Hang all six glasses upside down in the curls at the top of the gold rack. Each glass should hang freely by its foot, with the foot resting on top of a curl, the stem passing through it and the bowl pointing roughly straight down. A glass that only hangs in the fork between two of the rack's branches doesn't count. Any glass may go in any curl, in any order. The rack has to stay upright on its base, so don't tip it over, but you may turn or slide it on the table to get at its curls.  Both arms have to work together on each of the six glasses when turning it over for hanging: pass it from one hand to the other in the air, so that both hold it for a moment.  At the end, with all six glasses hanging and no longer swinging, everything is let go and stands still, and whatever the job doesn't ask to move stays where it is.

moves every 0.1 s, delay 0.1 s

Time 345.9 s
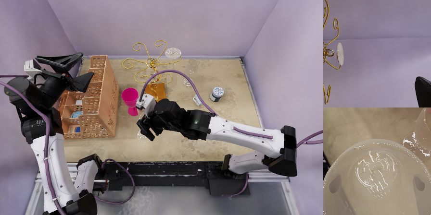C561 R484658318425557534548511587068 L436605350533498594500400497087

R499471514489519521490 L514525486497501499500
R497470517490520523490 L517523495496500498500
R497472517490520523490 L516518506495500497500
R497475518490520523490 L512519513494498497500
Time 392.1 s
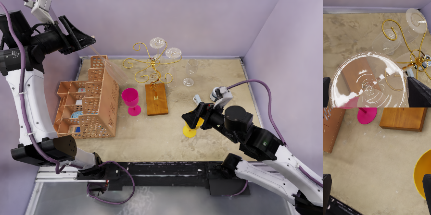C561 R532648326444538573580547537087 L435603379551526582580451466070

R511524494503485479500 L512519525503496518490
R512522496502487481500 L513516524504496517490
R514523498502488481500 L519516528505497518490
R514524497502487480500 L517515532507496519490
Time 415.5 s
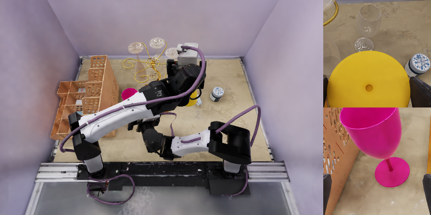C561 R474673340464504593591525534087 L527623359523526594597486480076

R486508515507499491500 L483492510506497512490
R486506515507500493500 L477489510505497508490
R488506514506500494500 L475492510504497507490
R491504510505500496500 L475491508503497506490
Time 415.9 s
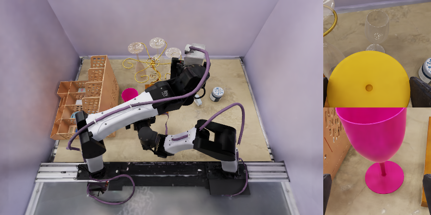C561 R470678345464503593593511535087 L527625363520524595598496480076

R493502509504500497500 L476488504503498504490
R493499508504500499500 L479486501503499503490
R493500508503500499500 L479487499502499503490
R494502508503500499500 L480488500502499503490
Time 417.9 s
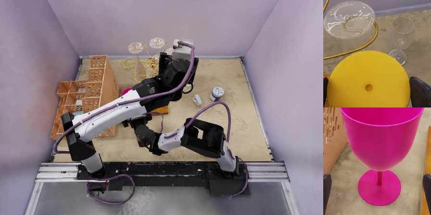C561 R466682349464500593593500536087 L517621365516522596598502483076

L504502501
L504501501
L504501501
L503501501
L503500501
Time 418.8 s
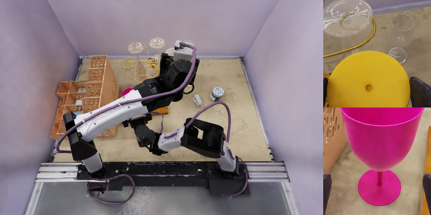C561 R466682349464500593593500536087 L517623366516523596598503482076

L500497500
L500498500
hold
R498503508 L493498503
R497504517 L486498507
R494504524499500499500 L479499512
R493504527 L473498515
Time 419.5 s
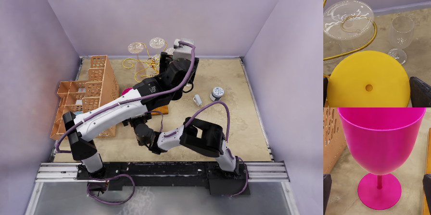C561 R465682352464500593593500536087 L516623367516523596598502483076

R491503524 L470497509
R490504519 L471495504
R491505515 L473494495502503499490
R492505513 L475495490502503499490
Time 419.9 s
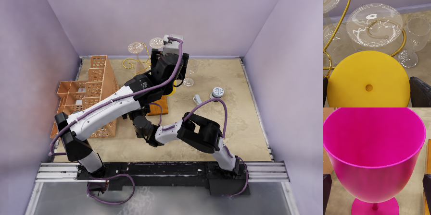C561 R463682361465500594594500535087 L508623371515524596599501484076

R492504513 L480495483503502499490
R493503513 L485496479
R493503513 L489499477502500500490
R494504513 L491502477501499500490
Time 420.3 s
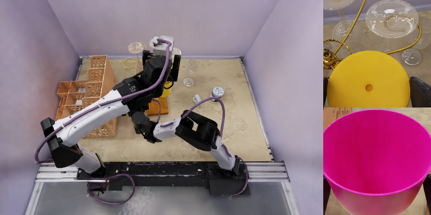C561 R461683365465500593593499535087 L502622368517523596599500483076

R494503512 L493505477500498501490
R494503511 L491507479499497502490
R496503506 L492507481499497503490
R497503502 L492507481499497503490
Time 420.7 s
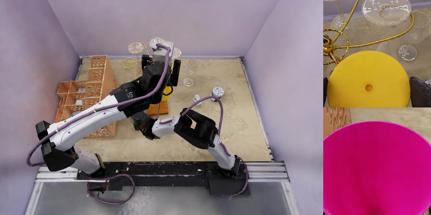C561 R460683369464500593593499536087 L503621362518522596598500482076

R498502499499499500479 L497506483499497503490
R498501499500500500479 L501504485500497502490
R499500499500500501485 L505502489
R499499499500500501488 L508499492501497500490
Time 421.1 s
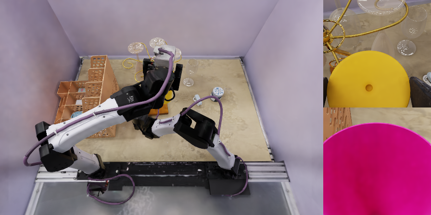C561 R459683370464501593593499536079 L504622358518523596598500482076

R500488498500500501488 L510499497501497500490
R500476497500500501488 L511501499
R498472483497502502490 L509502504
R497469469495505503490 L506501508
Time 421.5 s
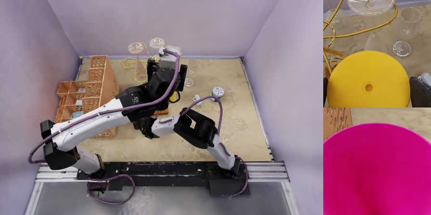C561 R459683370464501593593498536079 L508621357517522596598500482076

R498467464494506504490 L504500508
R497468454493508507490 L504499509
R501470453492509509490 L504498511501501500490
R507474459492511510490 L504498511
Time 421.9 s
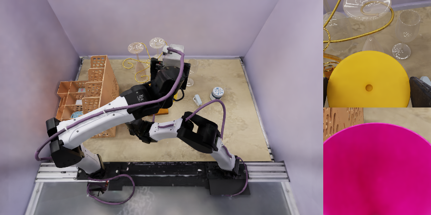C561 R456681359466509594594499534079 L510621359516522596599500483076

R511477459491511511490 L502504512
R512479458490512512490 L501508512500501502490
R512480466492510512490 L500508510
R510481465491510513490 L498513507500501503490
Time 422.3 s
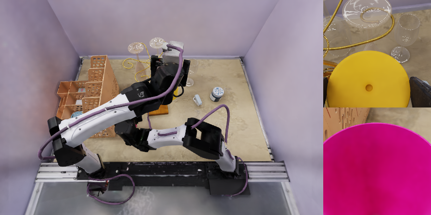C561 R456681346471517594596506529079 L510621363517521596599499483076

R510483467491509514490 L496516505500501504490
R510483474492508512490 L496516503500501504490
R509483475491506513490 L495515501
R509482478491506513490 L495510500501501501490
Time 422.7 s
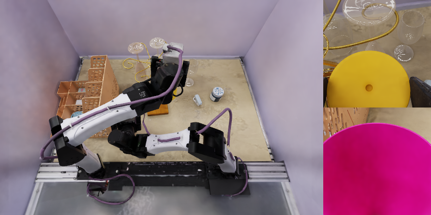C561 R456682337473524593596515524079 L510625364516523596599501483076

R507481480491505514490 L495509499
R506480483493504512490 L494506498
R504482484492502512490 L494502498
R502482486492501512490 L494500498
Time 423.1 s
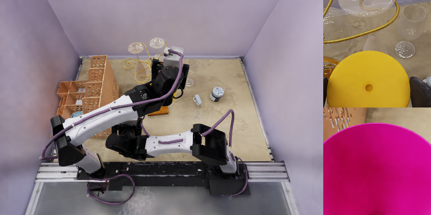C561 R457683332474531591595524519079 L510628364517523596598502483076

R501482487491500513490 L494501498
R500482486491499513490 L494502498
R500481488493499511490 L494502498
R500482489492499511490 L494501498
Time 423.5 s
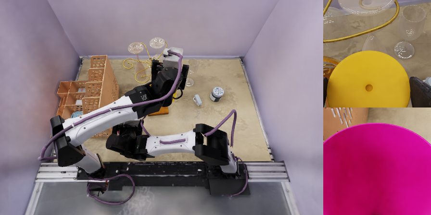C561 R457685329471537588593532517079 L510629364517523596598501483076

R500484489491498511490 L494500498
R501483491493499509490 L494500498
R502481494496500508490 L494500498
R504481497498501506490 L496500499
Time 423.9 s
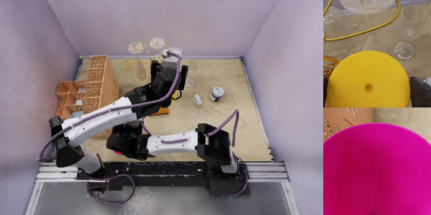C561 R455685327467543584591539516079 L509629364517522596598501482076

R505480499500501505490 L498500500
R505480500501502505490
R505479500501502505490
R505481501501502504490
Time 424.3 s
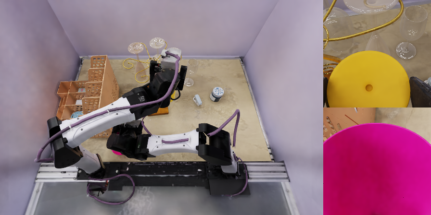C561 R455685326466544583590541515079 L508629364517522596598502482075

R505488501501502502490
R504497501
R504505501
R503507501
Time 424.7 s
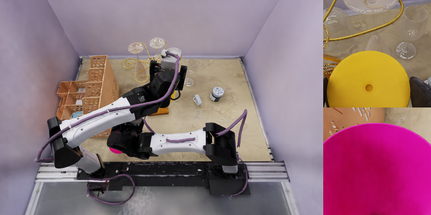C561 R456679326464542583588545515079 L508629364517522596598502482075

R502506501
R501506501
R501506500
R500506500
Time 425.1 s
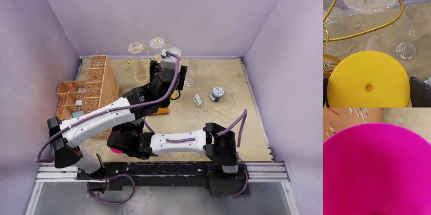C561 R456679327466542584589544514079 L508629364517522596598502482075

R500506500
R500506499
R500506499
R499506499
R499505499
R499504499
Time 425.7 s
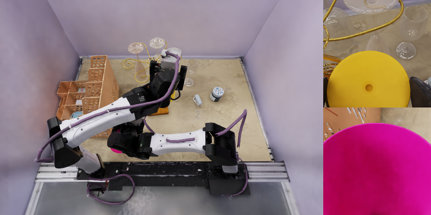C561 R457680327466542584589544514079 L508629364517522596598502482075

hold
hold
hold
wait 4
L500501500500500499514
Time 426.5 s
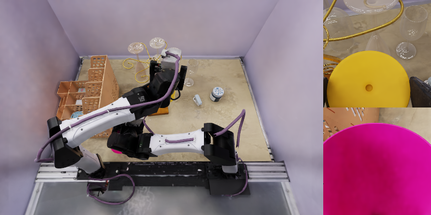C561 R457681326466542584589543514079 L508629364517522596598502482075

L500501500500500500513
L500501500500500500512
hold
hold
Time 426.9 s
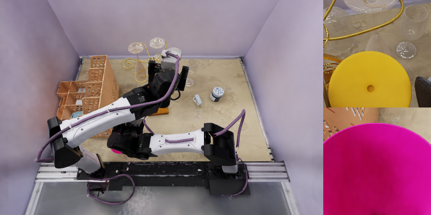C561 R457681326466542584589543514079 L508629364517522596598502482087

hold
hold
R503490502500500503490 L500494499
R506481504500501506490 L499489498
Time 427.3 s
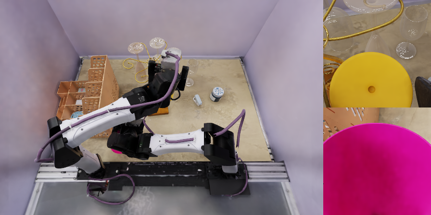C561 R457681326466542584589543514079 L508629364517522596598502482087

R511466506500503510490 L491476493499500497500
R515449509499504515490 L483463488499500494500
R517434512499505519490 L465453487498499485500
R520430513499506520490 L447449489497499478500
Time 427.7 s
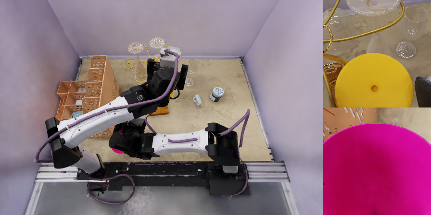C561 R459676326465541584587547513079 L507625363518522596598500482087

R520440513499506518490 L441456492496499475500
R519453512499505515490 L446466493496499476500
R517463510499504512490 L463483493495502480500
R517464511499504511490 L472498494493503483500
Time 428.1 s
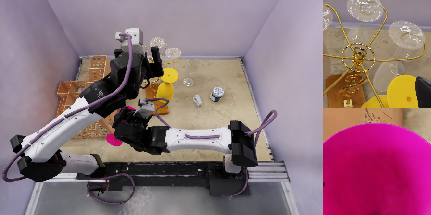C561 R463659329463535586578561509079 L486607361518515597596474487087

R518460512499504512490 L473506496492503484500
R517461512499504512490 L475506495492503485500
R517456512499504514490 L472501493494503483500
R516452512499504515490 L470497491495502480500
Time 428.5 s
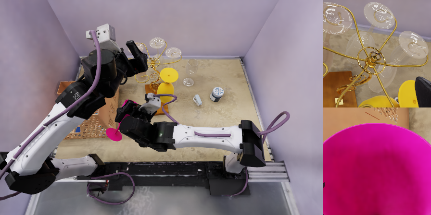C561 R467651332463532587573568506079 L474605361519515597590457489087

R513456511499503514490 L476499492496503483500
R512450513500503516490 L475499491496502481500
R510445515500503519490 L476500491495503480500
R509450513500503517490 L480503494495503483500
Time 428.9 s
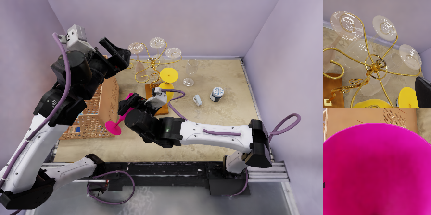C561 R470643335464529589567574503079 L462602358519511598580441491087

R507446515500503519490 L478501493495502481500
R506445516500503520490 L478500491496503479500
R504452514500502518490 L484503494495503482500
R504451518501502519490 L481502492496503480500
